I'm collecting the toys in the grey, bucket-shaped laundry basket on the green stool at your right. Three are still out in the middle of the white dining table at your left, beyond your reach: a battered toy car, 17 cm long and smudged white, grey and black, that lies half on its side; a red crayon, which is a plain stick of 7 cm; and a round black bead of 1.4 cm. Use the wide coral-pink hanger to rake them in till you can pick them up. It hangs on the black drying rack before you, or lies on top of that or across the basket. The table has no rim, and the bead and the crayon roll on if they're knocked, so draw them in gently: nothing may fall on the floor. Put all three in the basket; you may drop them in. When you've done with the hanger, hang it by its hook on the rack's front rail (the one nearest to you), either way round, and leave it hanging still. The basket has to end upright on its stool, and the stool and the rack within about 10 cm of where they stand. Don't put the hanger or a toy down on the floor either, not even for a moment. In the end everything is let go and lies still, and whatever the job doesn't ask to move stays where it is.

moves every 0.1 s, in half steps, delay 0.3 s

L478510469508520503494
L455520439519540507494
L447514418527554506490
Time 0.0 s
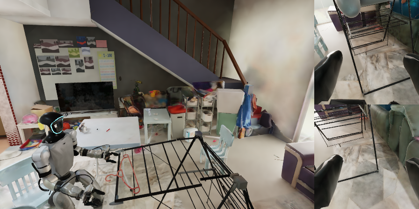C518 R412723443595531494491508401072e325701456 L415717538598513488487512402072e325700544

L452502414527558502493
L458488417528558498490
L463480422530558496493
L473466433531556492490
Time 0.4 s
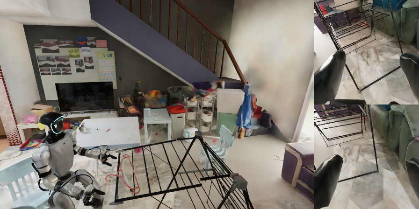C518 R412723443595531494491508401072e325701456 L408720529593520469465521409062e321699547

L480460440533552491493
L491448451535550487490
L498442456536548485493
L512436468540544480489
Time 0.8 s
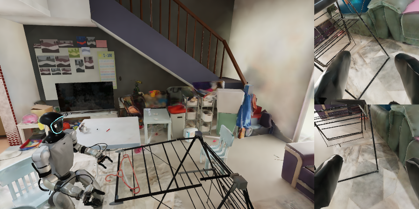C518 R412723443595531494491508401072e325701456 L402717517580525445440534428051e321698552

L521432475542540480492
L539428489546534480492
L550428497550528481495
L568434513555520487500
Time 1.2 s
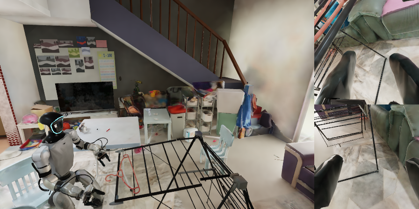C518 R412723443595531494491508401072e325701456 L402706508561533428426556463037e332693558

L580444525557510490500
L593470546560498498500
L599494561561488502500
L567508551541486505500
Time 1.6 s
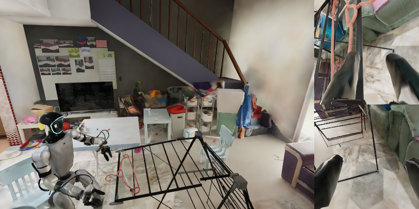C518 R412723443595531494491508401072e325701456 L409694506552545427429571493030e347686561

L533508536521490503500
L511500519504494499500
L510488513
L512484511497496496500
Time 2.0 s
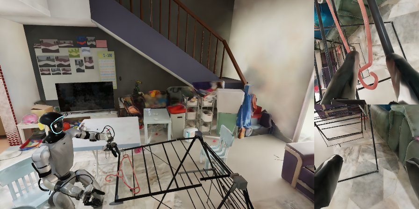C518 R412723443595531494491508401072e325701456 L423691512552567447430569518030e361674557

L512482511497496496500
L509484507
L504488503
L504492501
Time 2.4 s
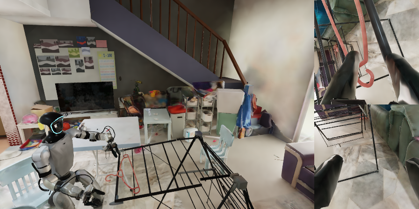C518 R412723443595531494491508401072e325701456 L423692513552569449429568519030e361674557

L502496500
hold
hold
hold
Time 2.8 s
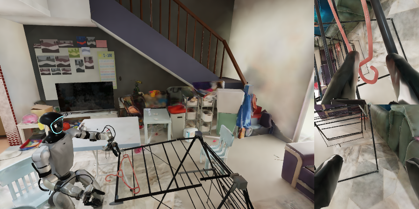C518 R412723443595531494491508401072e325701456 L425690514553567449430569517030e361673557

L515516492500500500495
L530532486500498500495
L538542481502498500494
L534546481
L526540482
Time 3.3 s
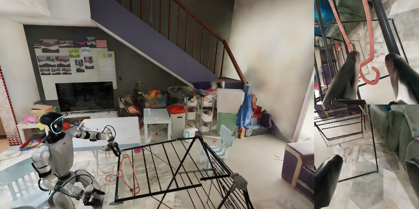C518 R412723443595531494491508401072e325701456 L426691514554567448430569516027e362673556

L520534481
L511522488502502500477
L505512491500502500477
L501504496500502500490
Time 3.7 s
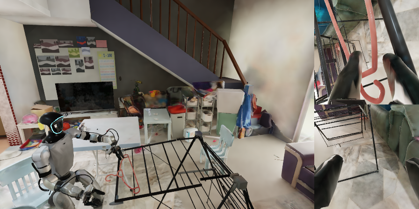C518 R412723443595531494491508401072e325701456 L432697510554567449430569516023e365673551

L499502494500502500493
L497502494502502500493
L497502494502502500493
L497502494
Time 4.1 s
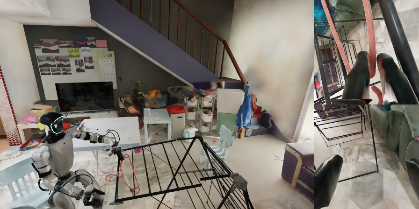C518 R412723443595531494491508401072e325701456 L433699510554567449430569516008e365673549

L497502496
hold
hold
hold
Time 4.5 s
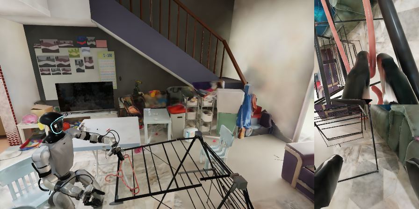C518 R412723443595531494491508401072e325701456 L433699509555567449430570516007e365673549

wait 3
L500468500
L500436500
L504414530494488499493
L508408557484478498493
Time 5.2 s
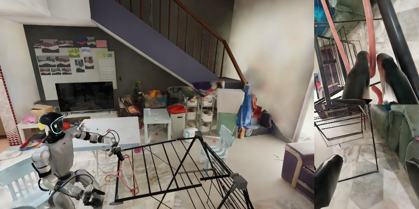C518 R412723443595531494491508401072e325701456 L433699509554567449430569517007e366673549

L508414592477466497493
L507422610473460496493
L501440627471452496493
L494450632471450498493
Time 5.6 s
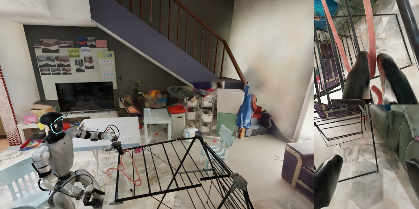C518 R412723443595531494491508401072e325701456 L433689514556568452429569514007e366669552

L484468637472448500493
L480478638472446502493
L486484591480464499493
L498480543487482496493
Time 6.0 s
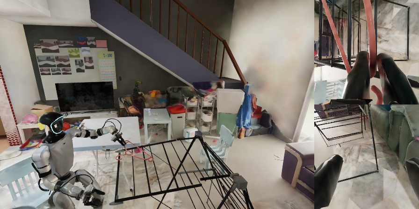C518 R412723443595531494491508401072e325701456 L433680534568562461429569486007e360669561

L504484512493496495493
L503488510497496496493
L503488510497496496493
L503488508497496494493
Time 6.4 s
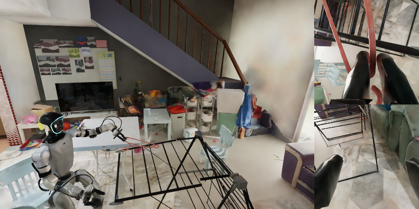C518 R412723443595531494491508401072e325701456 L430679550574560470432564464007e355670566

L503490506
L501494504
hold
hold
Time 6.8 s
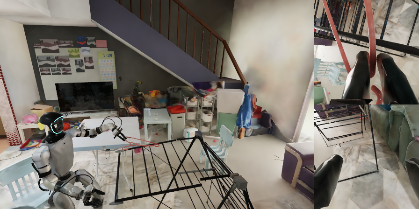C518 R412723443595531494491508401072e325701456 L431678551575559470433564462007e355669566

hold
hold
L498502502e498500500
L497508510494496501493e494504503
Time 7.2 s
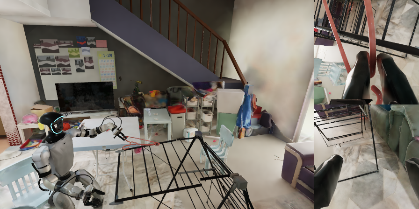C518 R412723443595531494491508401072e325701456 L431677551576558470435565462007e355670566

L495516521488488502493e487508506
L492526533480482503493e479512511
L486532548476474503493e472516514
L480538561470468502493e464518517
L472542576468458502493e456520518
